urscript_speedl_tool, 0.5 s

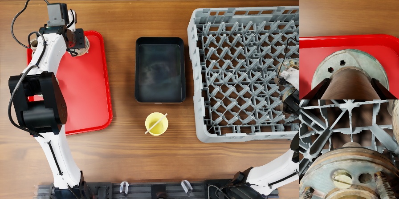R 493 809 251, 1 100 -3, 73 1 69, 95. L -279 842 500, -5 88 47, 99 0 11, 46. Camera 909, 0 95 30, 100 0 0

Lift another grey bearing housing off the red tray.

speedl(in_tool([-0.006, -0.024, 0.034, 0.22, -0.03, 0.05]), a=5) # right
rq_move(0) # right
speedl(in_tool([-0.066, 0.002, 0.026, -0.01, -0.23, -0.02]), a=5) # left
rq_move(255) # left
